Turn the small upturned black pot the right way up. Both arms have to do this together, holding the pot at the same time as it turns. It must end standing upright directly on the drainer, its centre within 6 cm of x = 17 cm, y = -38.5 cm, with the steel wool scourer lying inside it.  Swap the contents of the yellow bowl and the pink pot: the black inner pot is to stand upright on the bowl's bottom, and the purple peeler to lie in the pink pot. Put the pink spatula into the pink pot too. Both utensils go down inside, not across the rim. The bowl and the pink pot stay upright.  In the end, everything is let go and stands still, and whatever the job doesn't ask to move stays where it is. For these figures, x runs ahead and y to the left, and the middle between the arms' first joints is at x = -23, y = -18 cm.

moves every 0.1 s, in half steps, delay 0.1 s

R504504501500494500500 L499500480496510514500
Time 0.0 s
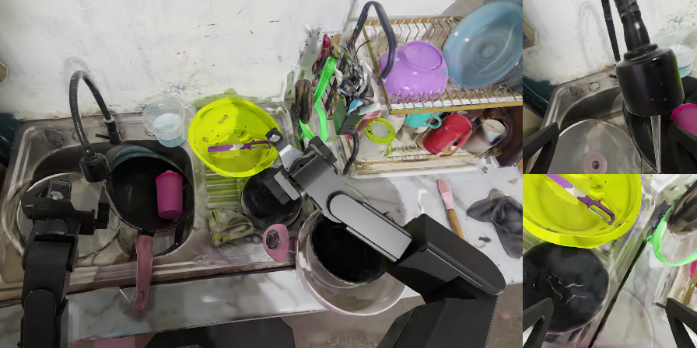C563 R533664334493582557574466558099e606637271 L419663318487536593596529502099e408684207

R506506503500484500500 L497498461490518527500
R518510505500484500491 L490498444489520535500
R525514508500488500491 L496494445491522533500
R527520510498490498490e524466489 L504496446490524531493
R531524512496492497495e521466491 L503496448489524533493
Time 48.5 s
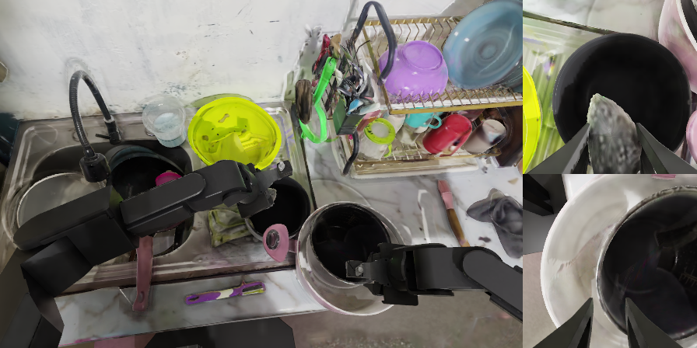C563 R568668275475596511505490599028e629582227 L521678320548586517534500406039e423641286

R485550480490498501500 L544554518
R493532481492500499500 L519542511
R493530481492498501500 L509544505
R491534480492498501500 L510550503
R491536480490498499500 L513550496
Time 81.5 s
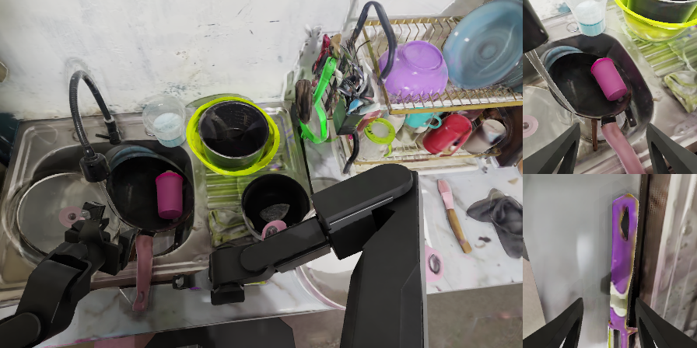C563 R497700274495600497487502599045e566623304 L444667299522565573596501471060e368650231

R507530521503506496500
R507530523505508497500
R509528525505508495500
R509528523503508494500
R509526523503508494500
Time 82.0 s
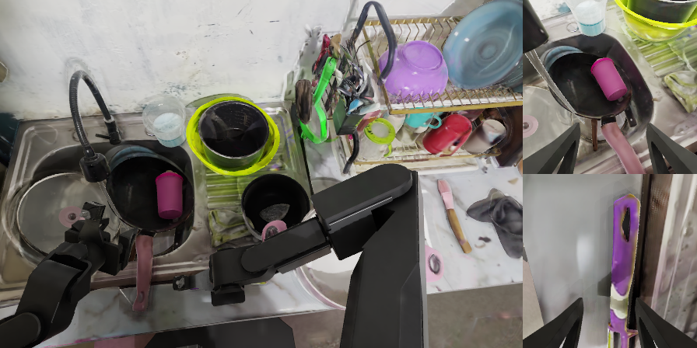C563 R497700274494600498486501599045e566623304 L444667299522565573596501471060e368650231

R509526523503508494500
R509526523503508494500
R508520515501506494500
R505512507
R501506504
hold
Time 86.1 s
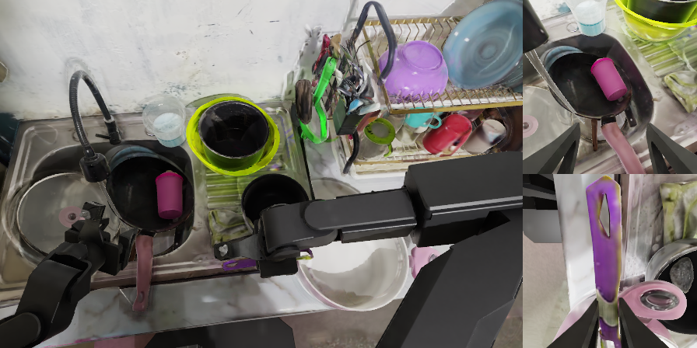C563 R520668282495600496485503599017e596592292 L444667299522565573596501471060e368650231

R546488533506504503490
R555488536e546470448
R577490557508510501490e560470432
R553492556508512499490
R549494551506512499490
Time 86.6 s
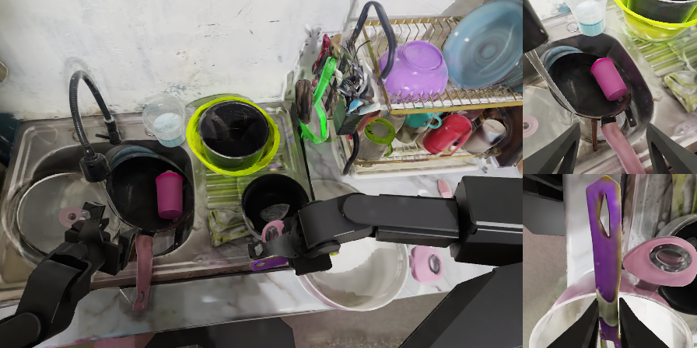C563 R533667284492600495481503598017e609588279 L444667299522565573596501471060e368650231

R559490551506504501490
R580490562508510501490
R557492555508514499490
R553496552506512499490
R562500549506504501490
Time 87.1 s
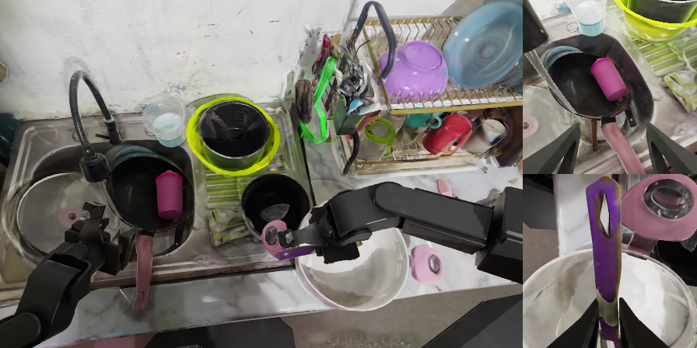C563 R545667288492599495480504598017e616587269 L444667299522565573596501471060e368650231

R582502560508512501490
R558498549506514499490
R544516545506512499490
R541538540506506501490
R552554536502510498490
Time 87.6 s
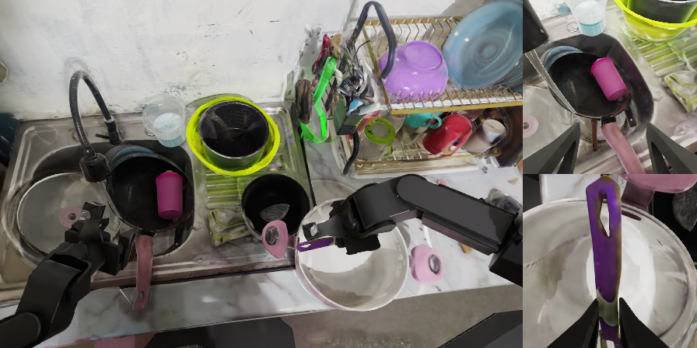C563 R556671294490599498479500598017e620588263 L444667299522565573596501471060e368650231

R543566522498508498490
R532570519500508498490
R522552515500508498490e497526510
R514548514498506498490e494528515
R506546527504506499490
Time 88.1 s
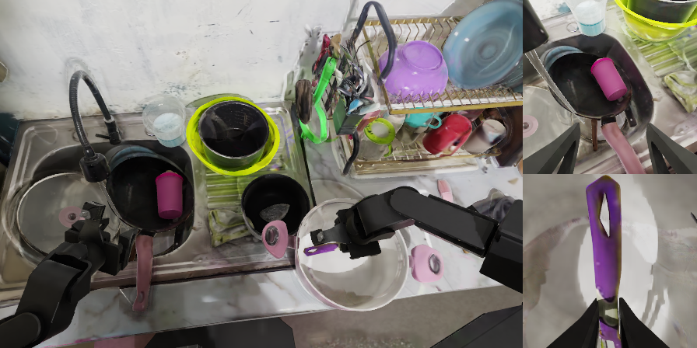C563 R563686294491599496480502598017e619593265 L444667299522565573596501471060e368650231

R506542529504506499490
R507522523
R511520522502506498490
R509524523504506499490
R509526521
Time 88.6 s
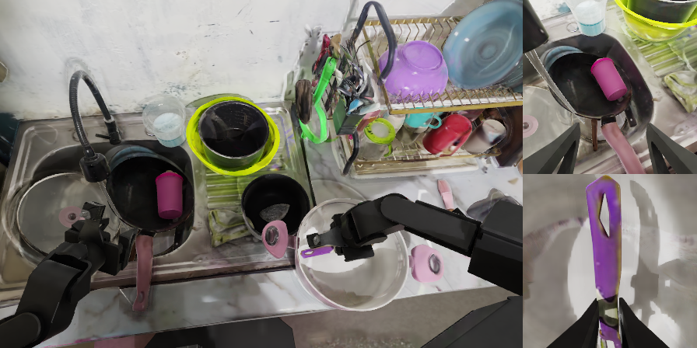C563 R562694295490599497481501598017e617597268 L444667299522565573596501471060e368650231

R507516519
R509514521
R509516520
R512518518
R512518518
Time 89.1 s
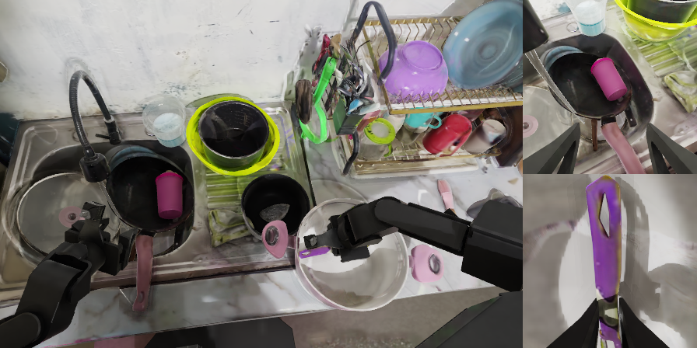C563 R561698296490599497481501598017e616599270 L444667299522565573596501471060e368650231

R511518520
R510514518
R512508516
R512504518
R512504518
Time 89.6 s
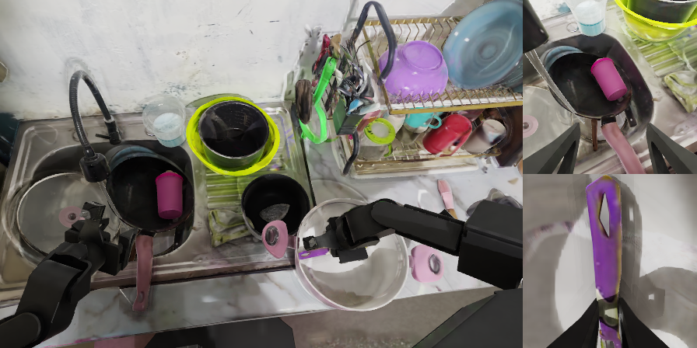C563 R561700296490599497481501598017e615600271 L444667299522565573596501471060e368650231

R512504518
R512504518502504498514
R508502513500502498514
R505500509500502498511
R499498508
R499498504
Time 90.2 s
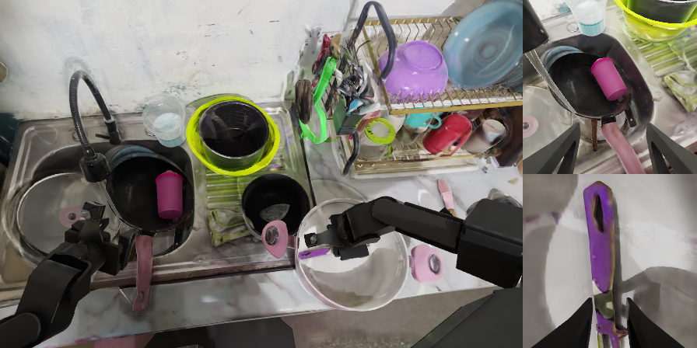C563 R563701298491600498483500598029e615600272 L444667299522565573596501471060e368650231

R499498504
R499498504
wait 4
R502464502
R504428503500504500500
R506392513506508503500
R503378507507510505500
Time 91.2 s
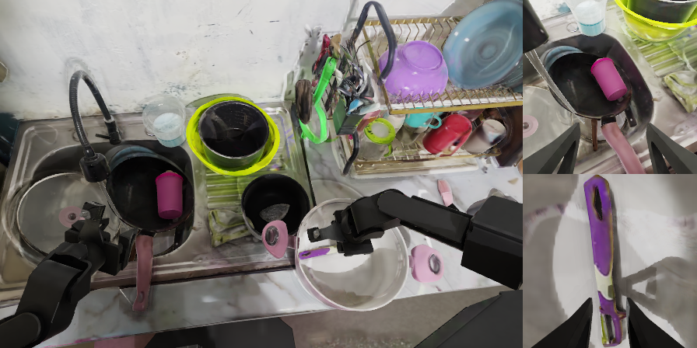C563 R566694299494600495488504599029e617597269 L444667299522565573596501471060e368650231

R506384499507516505500
R516392500505520505500
R534426503503526505500
R543456510506530503500
R555480512502534500506
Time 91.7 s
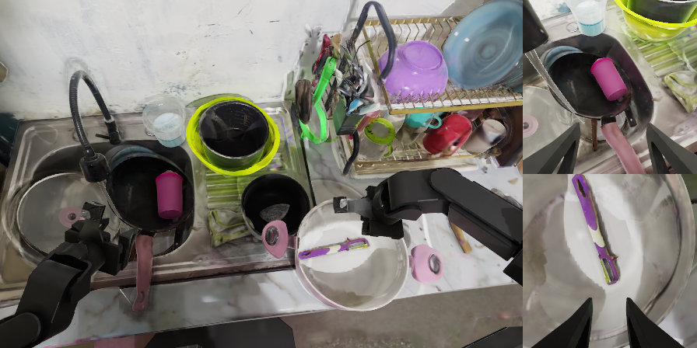C563 R573672301492600498511503599029e624589255 L444667299522565573596501471060e368650231

R567486524504538499506
R577488529504542499506
R575488525502542498500
R577488525503542496500
R575488527504542499500
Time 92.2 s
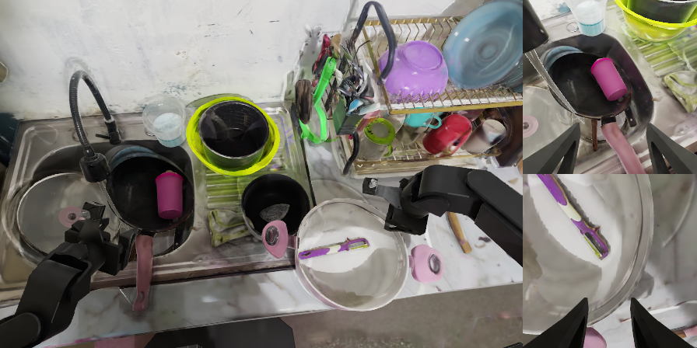C563 R588671305493600499542504591037e626589247 L444667299522565573596501471060e368650231

R577488525504542499506
R580488523503542496506
R575488525502540498505
R575488525504540499500
R579490525505542497500
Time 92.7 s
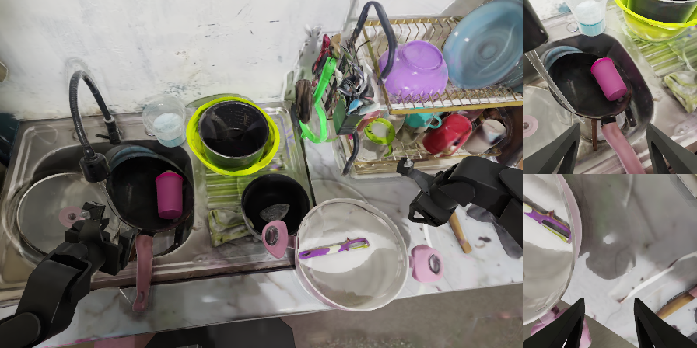C563 R604670311494600501570504571043e627589244 L444667299522565573596501471060e368650231

R582494522502542498500
R580506521502538498500
R580520519503536496500
R557522512498526498500
R550540503494522497500
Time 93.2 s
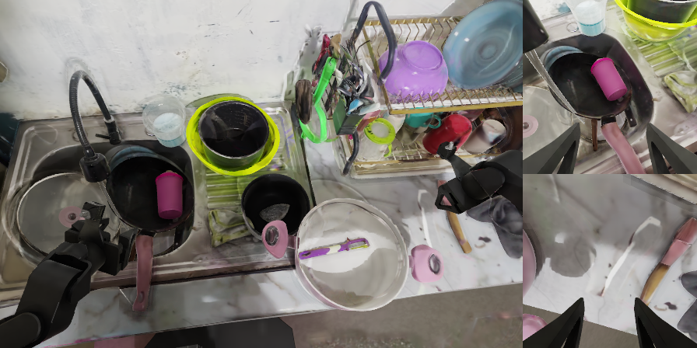C563 R622671317496600505589501545044e627589245 L444667299522565573596501471060e368650231

R554550506496524497500
R555550500494522497500
R559550500494522497500
R556548504494522497500
R557546500493520495500e489526533
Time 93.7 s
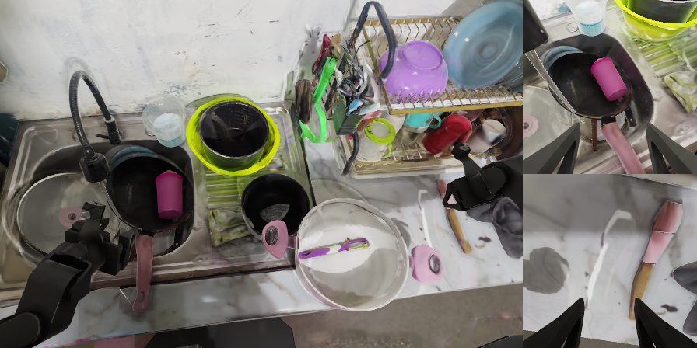C563 R633680321496600506596502527044e625591253 L444667299522565573596501471060e368650231

R537530495497512495500e496522514
R531520498500510498500
R525514508502510498500
R525520506498510498500
R520520501498508500500
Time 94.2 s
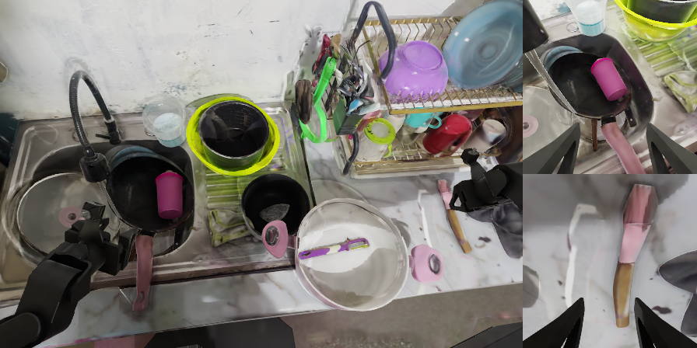C563 R641687322499600504599500516044e623595258 L444667299522565573596501471060e368650231

R520516499498506500500
R521514495498506498500
R517514496498506498500
R513516496498504500500
R514516498498506500500
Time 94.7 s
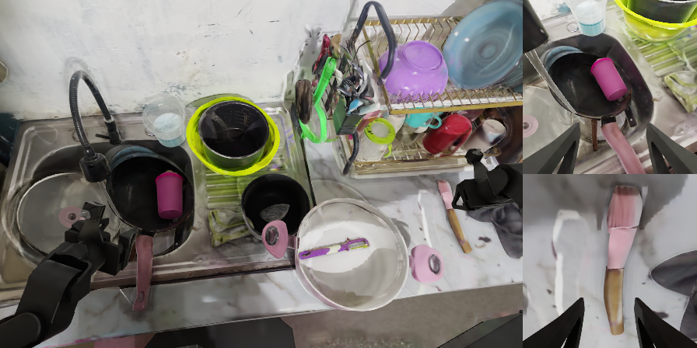C563 R644689323499600504599501511044e621597262 L444667299522565573596501471060e368650231

R513512496
R509508493
R503506492
R501506492
R501506492
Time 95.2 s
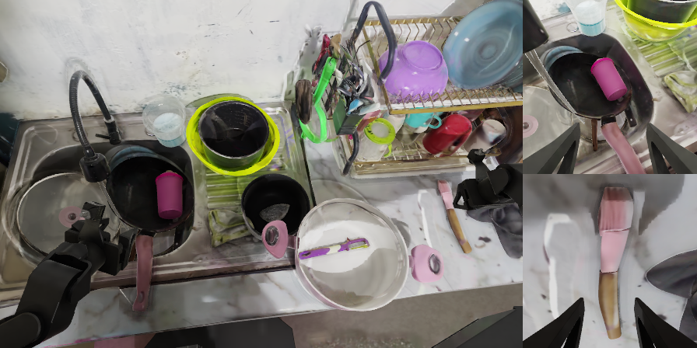C563 R646690324499600504600500509044e620599264 L444667299522565573596501471060e368650231

R501506494
R501504496
hold
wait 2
R498520498500502498500
R497536495
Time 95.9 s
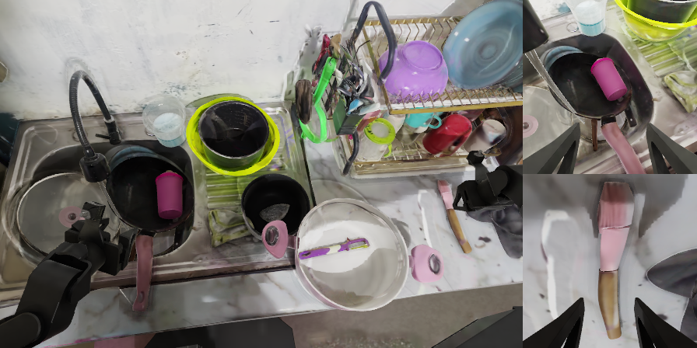C563 R646691323500600504600500508044e620599264 L444667299522565573596501471060e368650231

R493532493
R496528497
R504524503
R507526497
R504518499
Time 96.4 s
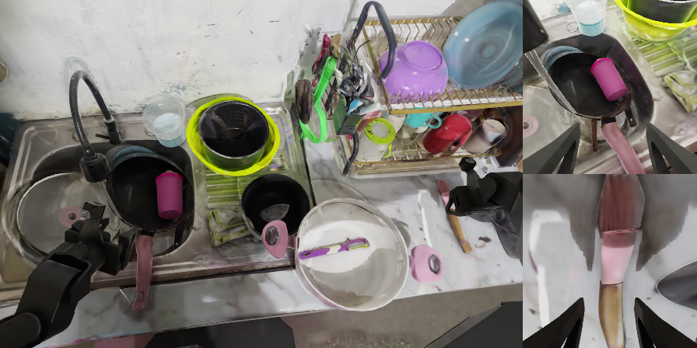C563 R645699322500600504600500508044e618603266 L444667299522565573596501471060e368650231

R504512501
R504514499
R502516498
R502514498
R502512500
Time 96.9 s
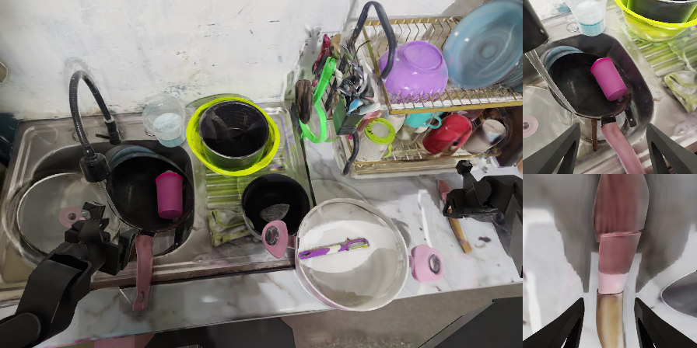C563 R645702322500600504600500508044e617605268 L444667299522565573596501471060e368650231

R504512501
R502508498
R502504498
hold
hold
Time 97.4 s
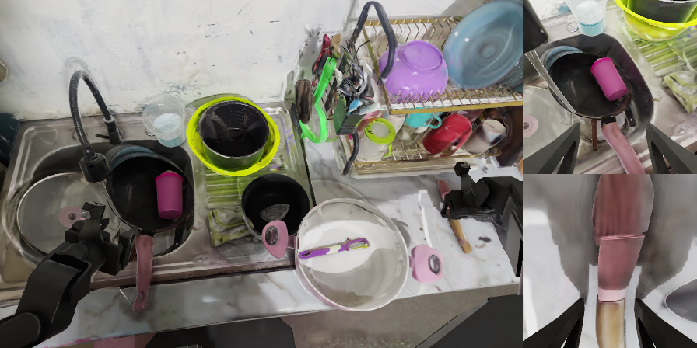C563 R645704322500600504600500508044e616606269 L444667299522565573596501471060e368650231

R502502498498502500492
R502502500498502500492
R502502500500500498487
R500502500500500500492
hold
hold
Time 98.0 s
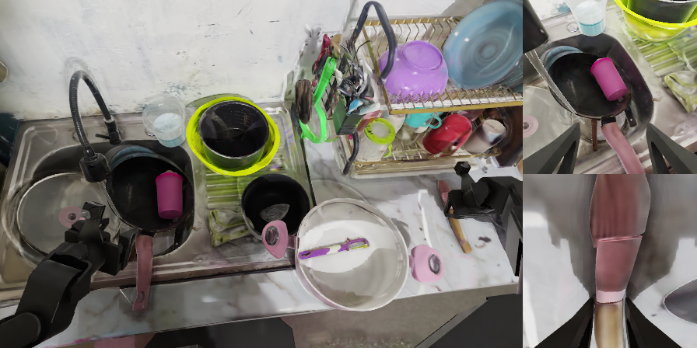C563 R646704323500600504600500508027e616607270 L444667299522565573596501471060e368650231

hold
hold
R500500500500500500493
R500500500500500500493
hold
hold
